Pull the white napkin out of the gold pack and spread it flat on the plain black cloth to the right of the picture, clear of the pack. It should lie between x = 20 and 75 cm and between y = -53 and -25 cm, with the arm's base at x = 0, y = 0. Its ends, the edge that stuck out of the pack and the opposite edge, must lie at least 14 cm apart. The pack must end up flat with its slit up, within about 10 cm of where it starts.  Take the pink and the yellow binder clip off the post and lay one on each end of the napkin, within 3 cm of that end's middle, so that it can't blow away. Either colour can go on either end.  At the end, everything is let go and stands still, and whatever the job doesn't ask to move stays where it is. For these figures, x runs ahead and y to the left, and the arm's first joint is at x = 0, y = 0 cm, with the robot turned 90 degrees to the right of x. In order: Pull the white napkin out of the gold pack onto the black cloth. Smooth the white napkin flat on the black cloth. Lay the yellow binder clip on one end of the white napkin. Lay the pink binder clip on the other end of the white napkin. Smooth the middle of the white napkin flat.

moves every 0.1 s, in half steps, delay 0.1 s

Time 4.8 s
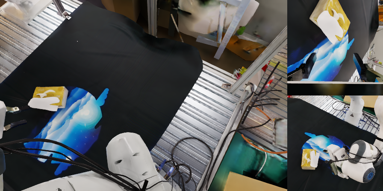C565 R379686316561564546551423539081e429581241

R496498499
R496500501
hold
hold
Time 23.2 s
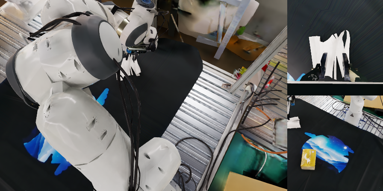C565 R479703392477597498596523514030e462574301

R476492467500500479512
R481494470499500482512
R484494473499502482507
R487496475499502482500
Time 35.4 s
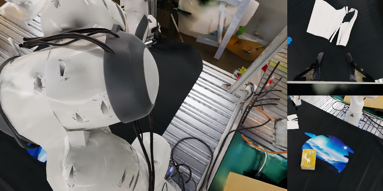C565 R489683379497600501587502550049e475557281

R489586557498542494513
R489586559498542494509
R488584561499544496513
R488578560500542500509
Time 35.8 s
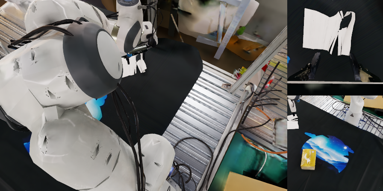C565 R486695384500600500595500531064e463565290

R491558548501532502505
R496552538501520502500
R498544530501514504500
R496536524502510506500
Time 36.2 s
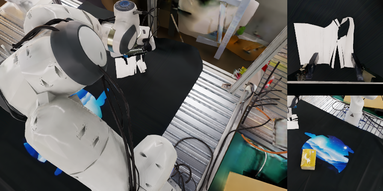C565 R485705389502600499599498517071e457574297

R497534519502506506500
R499532517502504506500
R500528515502504506500
R500526515
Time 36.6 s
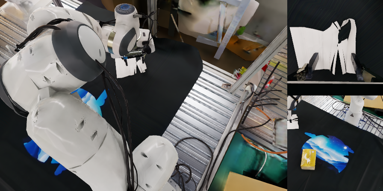C565 R484709390502600499599498515071e456577300

R500526515
R500520515
R500520515
R502520514
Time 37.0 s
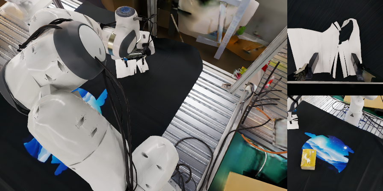C565 R484712390502600499599498513071e455579302

R502516514
R502512514
R502508514
R502508514
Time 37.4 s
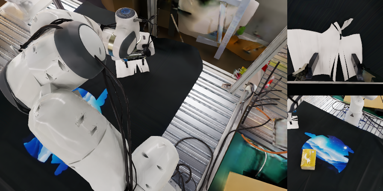C565 R484713390502600499599498513071e455580303

R501508512
R502506508
R501506502
R499506498
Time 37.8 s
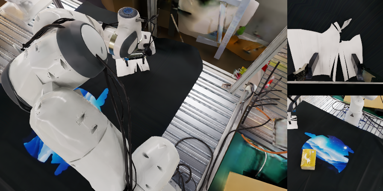C565 R485714392500600500599500513071e455580303

R499506496
R499506496
R499506496
R499506496
R499506496
R499506496
R499506496
R499506496
R486506487
R474504480
R461504471
R450504464
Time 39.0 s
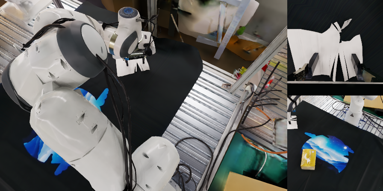C565 R485714392500600501599500513071e455580303

R440506455
R437506447
R450506448
R463506450
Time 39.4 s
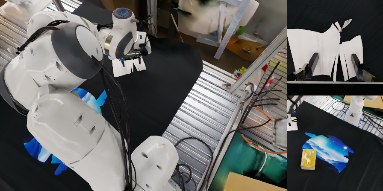C565 R479714392500600501599500516071e453580302

R476506451496506499500
R483506453496506499500
R485474454496506499500
R485442454496506499500
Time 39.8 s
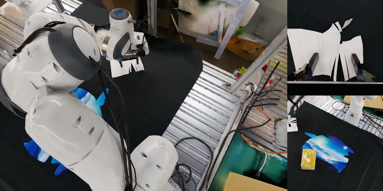C565 R477714391500600502599500516071e452580301

R492404448496488499500
R499368446498470501500
R517348435497458505481
R529344417496452507481
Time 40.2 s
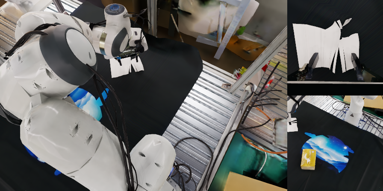C565 R477705390504600501597496524067e453575296

R523386419494464510477
R533408402495462512486
R542426389494456510493
R531450402496466509500
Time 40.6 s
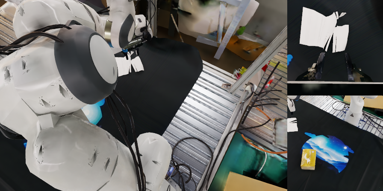C565 R485687385505600501590495543041e465562285

R503474422497478513500
R480496443498488515500
R479506460499492511500
R484508471499494504500
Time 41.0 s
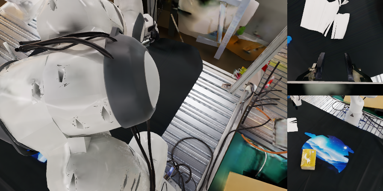C565 R489681377502600500585498552041e477555277

R487506475499496504500
R488504479
R492498486
R494494493
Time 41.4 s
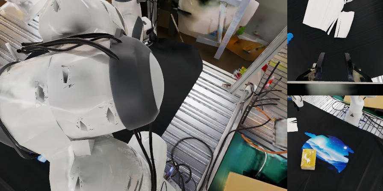C565 R487682374502600500584498555041e478555276

R498494499
R498494501
hold
hold
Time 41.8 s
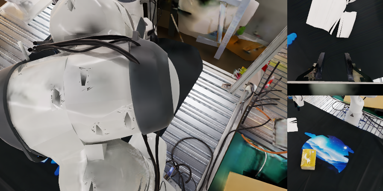C565 R487681373499600500584501554041e482554275

hold
R502502501
R502504501
R502504501
R502502501
R502502501
R502502501
R509502504498498494500e487504506
R529500506497494488500e482506509
R558498513492490479500e476510519
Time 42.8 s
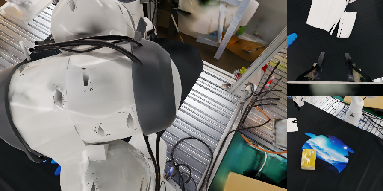C565 R487681373499600500584501554041e482554275

R594494517487486468500e471516531
R631490522480484460500e467522547
R666486520472484452500e465530562
R694486516464482446500e468538578
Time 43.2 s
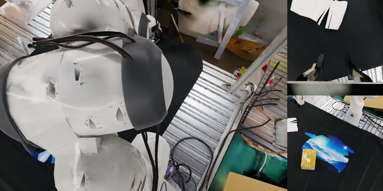C565 R499681374514599495579492561041e480555278

R714486509454482440500e476548594
R730488498445482438500e486556608
R736490488438484441500e504564617
R738490481434486444500e521572621
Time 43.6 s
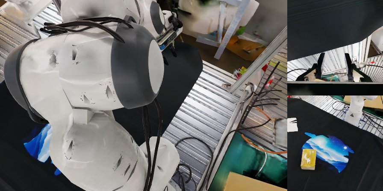C565 R530679373544587478569482570041e479560289

R732490475434490450500e539576618
R719490472436494456500e553576610
R699490469438496463500e565576598
R675490472444498470500e571570582
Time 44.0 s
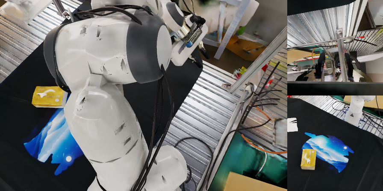C565 R565678367567561458561487578041e484568303

R645492476452500478500e568562566
R612494483462502484500e560552550
R574494490473502491500e543538534
R541492499481502497500e526524520
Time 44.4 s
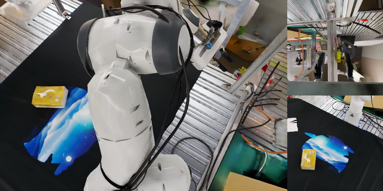C565 R585677363574543448559495580041e493576312

R518492503487500499500
R507490504490500503500
R505490503492502502500
R508490498492502502500
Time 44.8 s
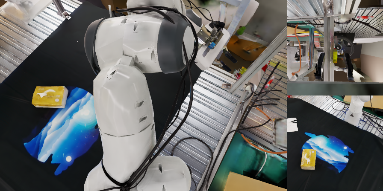C565 R589678363575538446559497581041e495578314

R508490498492502502500
R508494498495502504500
R508500498
R504502499
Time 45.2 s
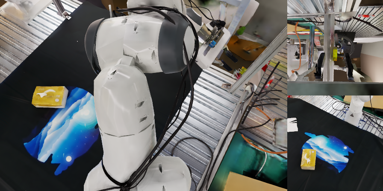C565 R589676363575537445559499580041e496578314

R502504499
R498504501
R496502501
R496502501
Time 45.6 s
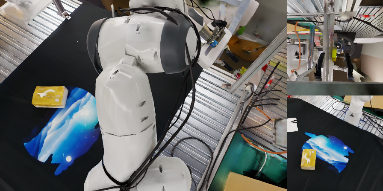C565 R590676363574537445560500580041e496579314

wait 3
R518504483
R537508469
R546508462
R550510463
